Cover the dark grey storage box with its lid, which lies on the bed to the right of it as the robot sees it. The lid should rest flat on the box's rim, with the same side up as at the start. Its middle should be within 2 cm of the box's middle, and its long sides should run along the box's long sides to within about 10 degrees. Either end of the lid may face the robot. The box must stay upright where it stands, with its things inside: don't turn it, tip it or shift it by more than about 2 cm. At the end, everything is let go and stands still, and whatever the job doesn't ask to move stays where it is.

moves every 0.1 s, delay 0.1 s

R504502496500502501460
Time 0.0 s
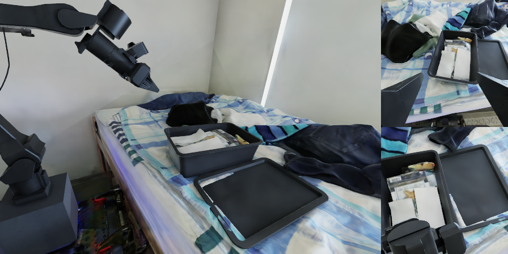C523 R469522382566564540553498415086

R508505492500505502460
R518510482502511503463
R525513475502516505484
R535521464503523507505
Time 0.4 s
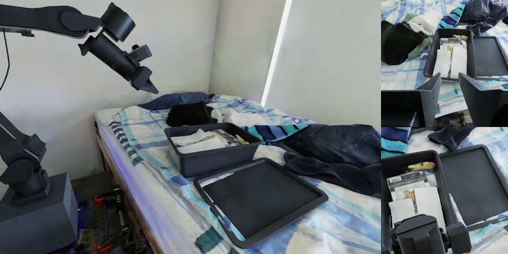C523 R473525378567566534545501410032

R540525459503527509500
R544531455504530510500
R545532455504532510500
R543534457504532510500
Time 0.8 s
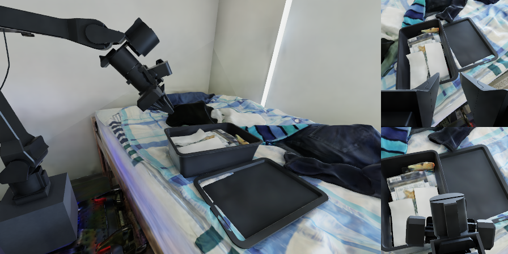C523 R489536361567574510507507401033

R541536459504532510500
R538538463504532510500
R535541464503533511500
R532542467503533511500
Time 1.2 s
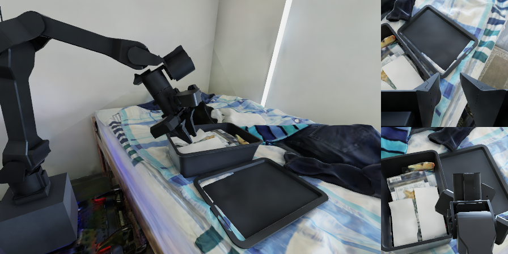C523 R505552345554583485461509408033

R530543471504532510500
R524543477504530509500
R520542481503528509500
R514535487502523507500
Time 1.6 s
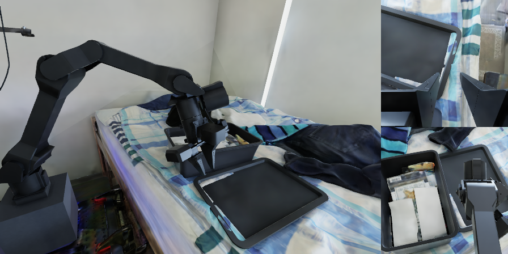C523 R517572334528591468422502438033

R510529491502519506500
R506519495501512504500
R503512497501508502500
R502504498501503500500
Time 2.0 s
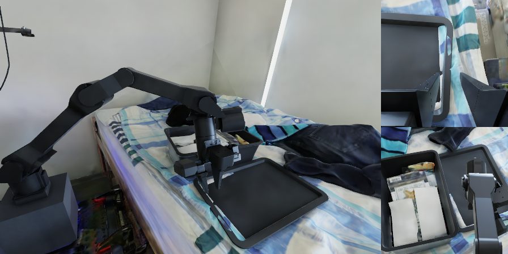C523 R519581331516592465412497453033

R501501500
hold
hold
hold
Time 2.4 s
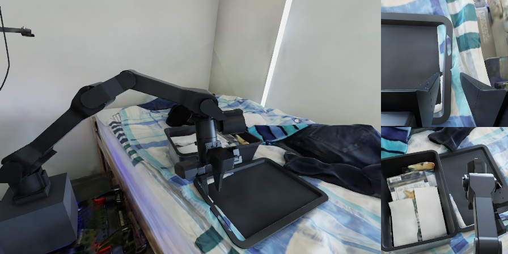C523 R519582331515593465411498455033

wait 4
R503502494
R506505489500501499500
R511509479500501497500
R515515472500501496500
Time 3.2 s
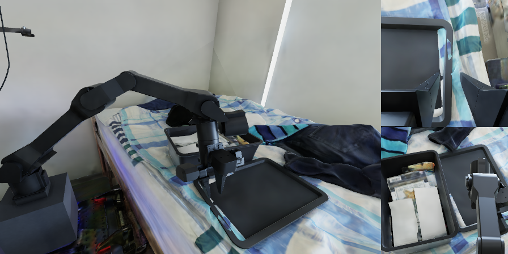C523 R521583328516592465411499455033

R514520471499501496500
R512523475499501497500
R509522485
R506519490500500498500
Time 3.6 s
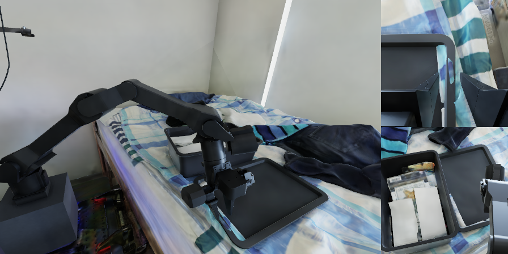C523 R526590318521591465410504457033

R502514496
R501510499
R500506500500500500467
R499504500500500501467
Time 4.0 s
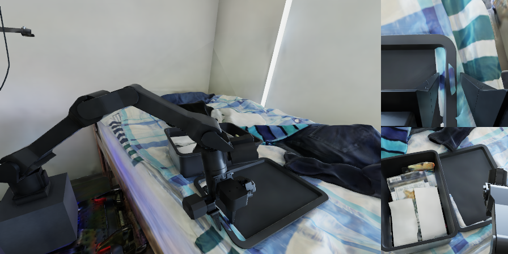C523 R527594316523591465410506457027

R498504500500500501480
R498504501500500501484
R498505500500500502484
R499504501501500501484
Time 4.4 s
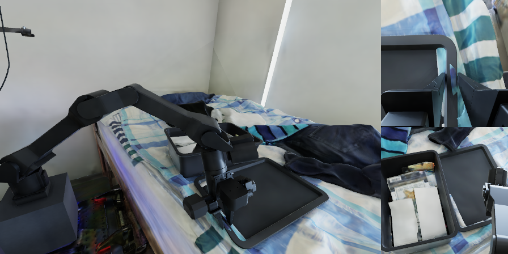C523 R527594316523591465410506457017

R498504500
R498505500
R498505500
R498504500
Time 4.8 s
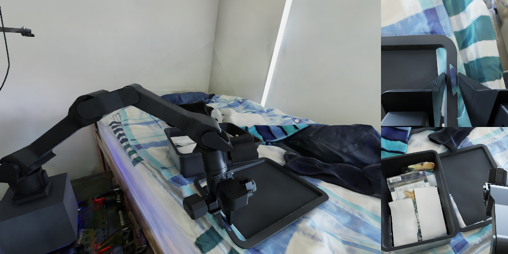C523 R527594316524591465410507457017

R498504500
R498504500
R498504500
R498504500
R499504500
R498505500
R499503499
R498504500
R499503500
R497500500
R496496499
R490491495
R486485490501501500490
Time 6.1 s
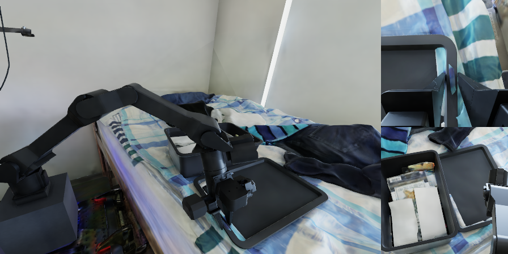C523 R526594316523591465410506457017

R479484487503502499490
R475487483504503498490
R472492482504504498490
R471496481504504499490
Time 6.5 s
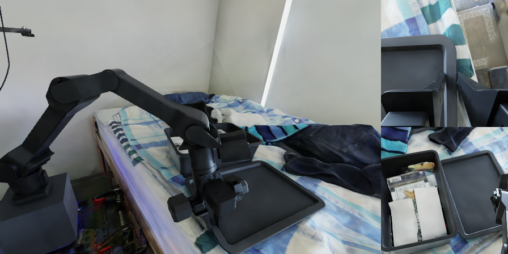C523 R517589310522592469409508460016

R471499481505504500490
R471500481505504500490
R474500483504504499490
R477501485503503499490
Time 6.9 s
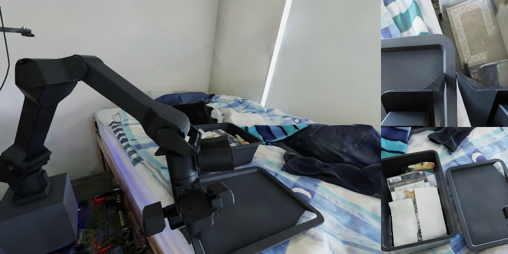C523 R505588303520594474406511467016

R484500489
R491499494501501500490
R496498496
hold
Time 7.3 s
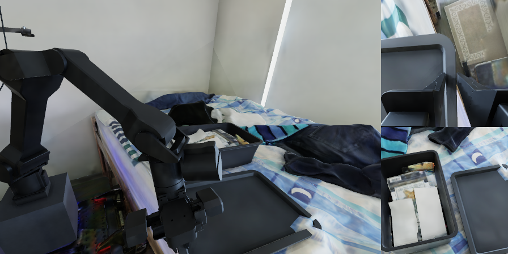C523 R500588299520595476406512469015

hold
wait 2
R500499500501500497528
R499500501502500495528
R497501508506498486524
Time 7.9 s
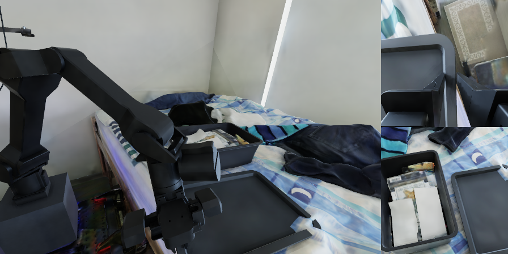C523 R499588299522595476406514469027

R496501514510497479500
R495504520513496474500
R495504523514495472500
R499505522513495473500
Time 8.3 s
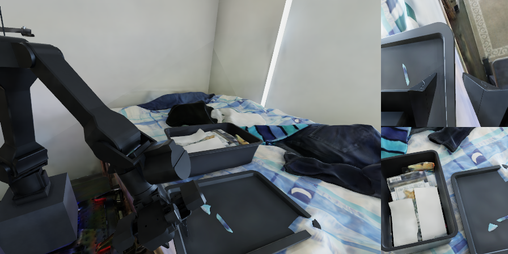C523 R497589305549587490415544471041

R504504521512496474500
R507503516510497479500
R507503513508497483500
R506502508505498490500
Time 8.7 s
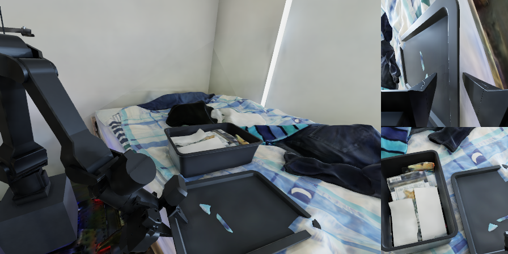C523 R498591312575566504436573477041

R504502505503498494500
R502501501501499498460
R501500501500500499460
R500500501500500500473
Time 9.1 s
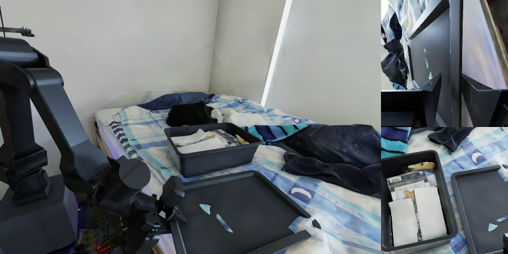C523 R500591314580560508442579479011

R501499500500500499490
R499502500500500500491
R499501500501500501491
R500501500501500501491
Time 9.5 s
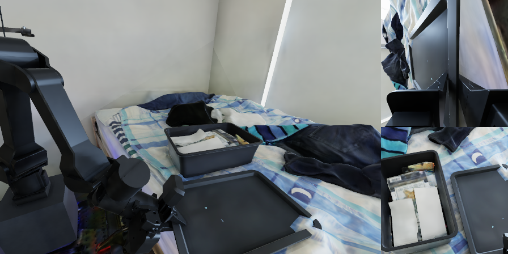C523 R500591314580559508443580479009

hold
hold
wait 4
R500499501500500499491
R501496500500500497491
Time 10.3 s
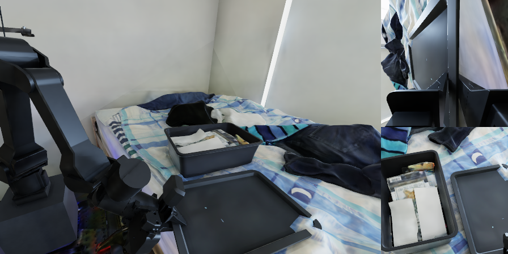C523 R500591314580559508443580479009

R501492501502500495491
R501488502503501493492
R503481502504501489492
R504475501504501486494
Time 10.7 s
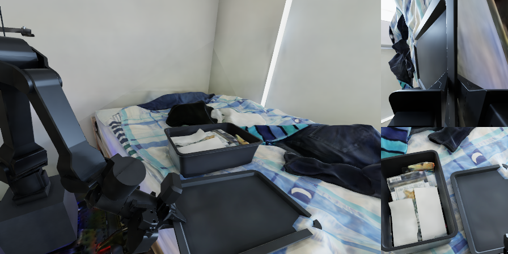C523 R500588314584554510448584482007

R506464502505502484494
R508454503505502482494
R508448507504501485494
R507444511502500487494
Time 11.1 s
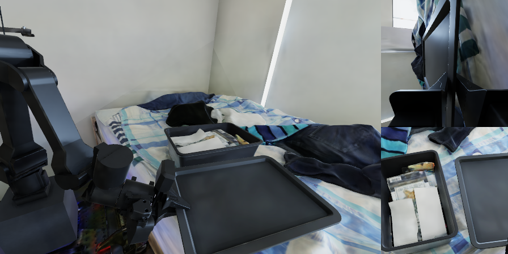C523 R503575315593535509465593490006

R504451527501500491494
R500463541501499494494
R496477551500498496494
R493486553500498497494
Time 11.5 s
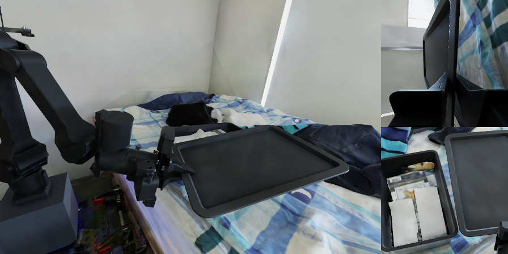C523 R504559327596526511475596491006

R492491554
R492494555500498499494
R491497555
R490498555499498499494
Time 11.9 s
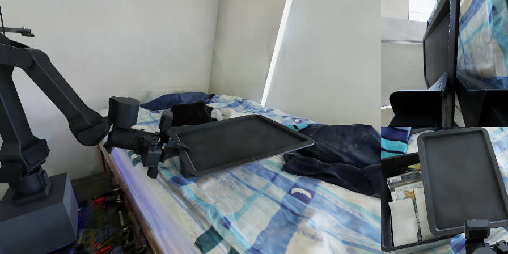C523 R501558349596526513476596489006

R488500554499498499494
R487501551500498499494
R488501546500497499494
R488501541
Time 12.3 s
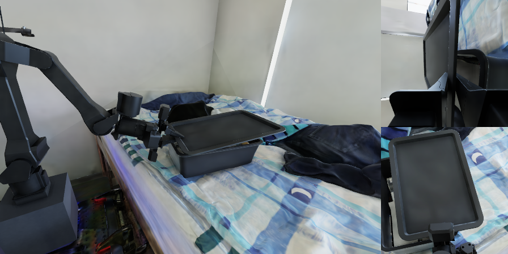C523 R496559370595526516476596485006

R490500531500499499494
R492499525501499499494
R495498515
R497499511
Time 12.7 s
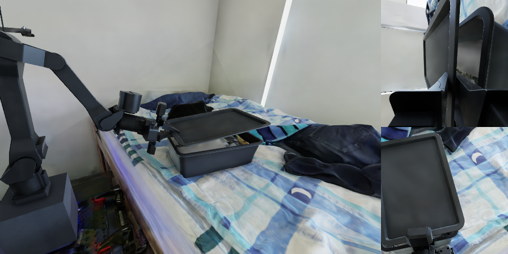C523 R492561382595526518476596484006

R499497505
R500496502
R501496501
R501496501
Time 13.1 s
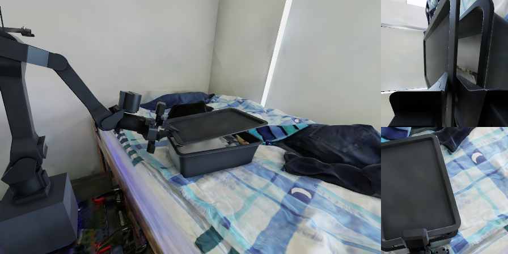C523 R491561384595526518476596484006

R501495501
R501496501
R500497500
R500497500
hold
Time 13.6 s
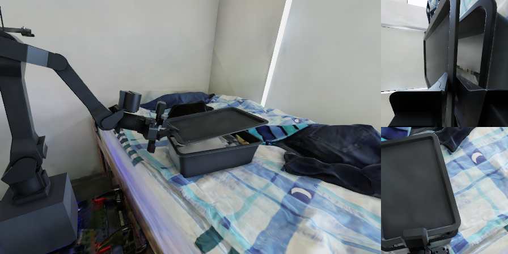C523 R491561384595525518477596484006

hold
hold
R500501500499499501494
R500500500499499502494
R499502501498499504494
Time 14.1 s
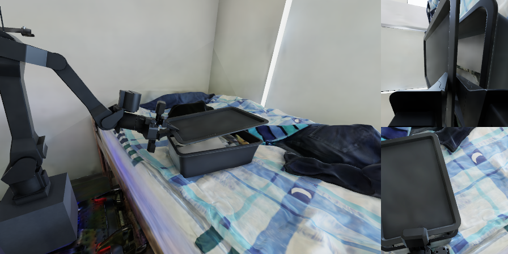C523 R491560384595526518476596484006

R499503500498500506494
R499504500498500507494
R499504499498500507494
R498506500497500506494
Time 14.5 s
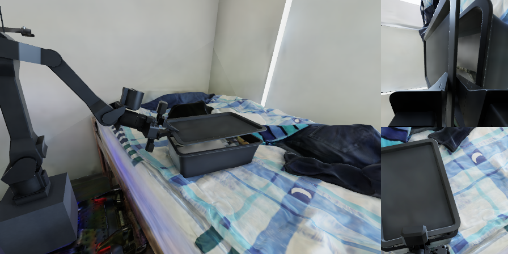C523 R491562384592534518469593482006

R499508500497500506494
R499511500498500505494
R499512499499500504494
R499510500
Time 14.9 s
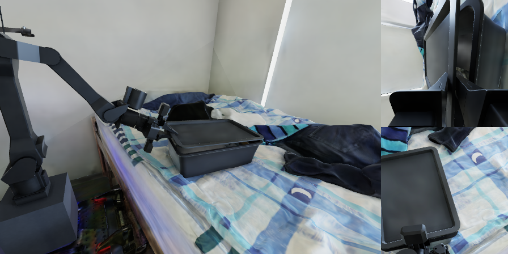C523 R490566384590541516463590479006

R500507500
R500504500
R500502499
R500501500
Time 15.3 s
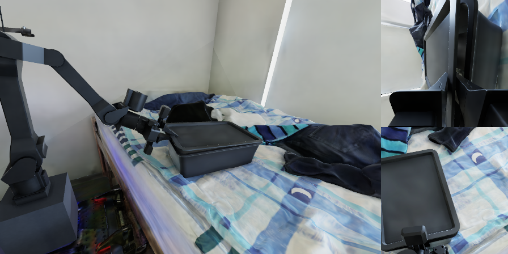C523 R490567384590541516462590479006

hold
hold
R500502499
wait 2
R501497500499500504514
R502495501497500508505
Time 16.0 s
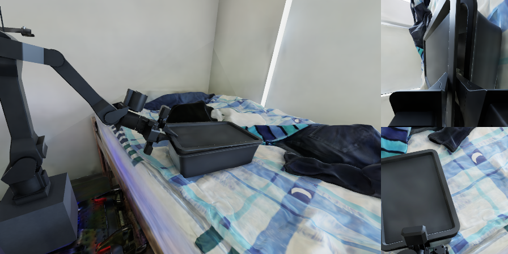C523 R490567384589542516461590478007

R501495501495500512512
R500495501494500514500
R498497500493500515514
R497499498494500515500
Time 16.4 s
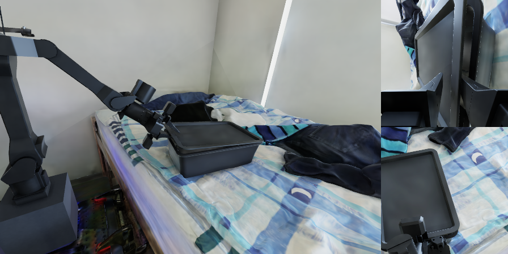C523 R491565384581558513447580473021

R493500496495500511505
R490501496496500508500
R487500495498500504500
R486498494
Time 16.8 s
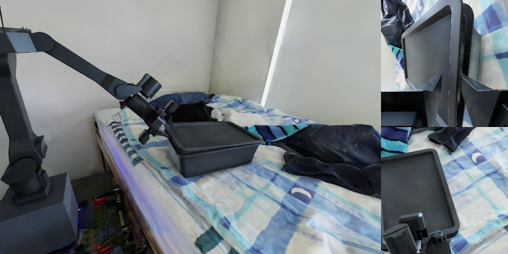C523 R488565383572569508436570468025

R482496491
R479490491
R477483490500500500514
R478477490500500500514
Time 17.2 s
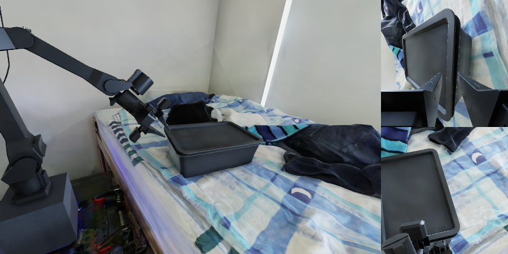C523 R480561380572569509436570468029

R483474492500500500516
R487475494499500500508
R494485497500500500506
R498496499
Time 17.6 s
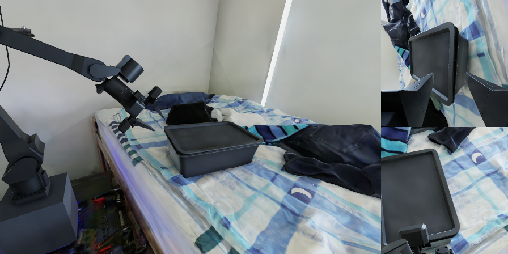C523 R474551377572569509436570468051

hold
hold
hold
hold
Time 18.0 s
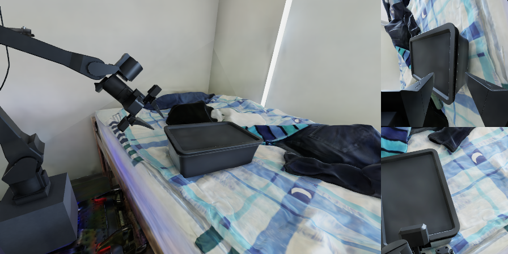C523 R474551377572569509436570469050

hold
hold
hold
hold
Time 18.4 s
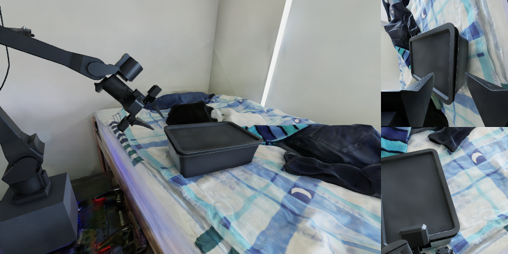C523 R474551377572569509436570469050

hold
hold
hold
hold
